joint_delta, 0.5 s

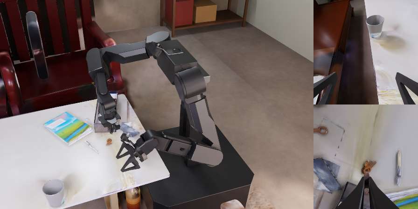R joints -74 21 105 -101 -65 18 72, 447 -29 104, -1 1 -100, 98 22 -1, 7. L joints -11 -17 10 129 12 -2 -61, 465 299 183, 85 7 -53, -1 -99 -15, 99. Torso joints 220. Base. Camera 651 1353 1214, -26 -78 -56, -95 31 0

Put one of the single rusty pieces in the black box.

R473587533458532555452494 B500500501
